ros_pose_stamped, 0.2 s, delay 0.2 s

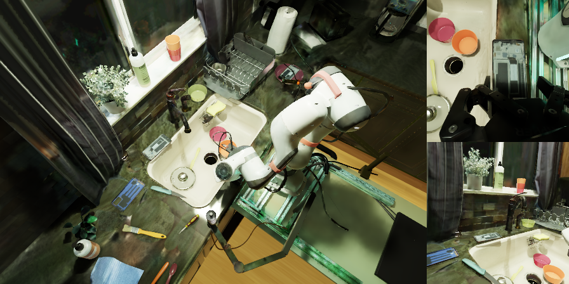R 153 -155 42, -50 -4 -87, -10 100 1, 88. Camera 652 64 1182, -41 -32 -85, -62 79 0
pose: {position: {x: 0.1533, y: -0.1552, z: 0.0419}, orientation: {x: 0.048, y: -0.965, z: 0.009, w: 0.259}}
gripper: {position: 0.0882}

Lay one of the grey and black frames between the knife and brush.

pose: {position: {x: 0.1561, y: -0.1600, z: 0.0417}, orientation: {x: 0.057, y: -0.964, z: 0.014, w: 0.258}}
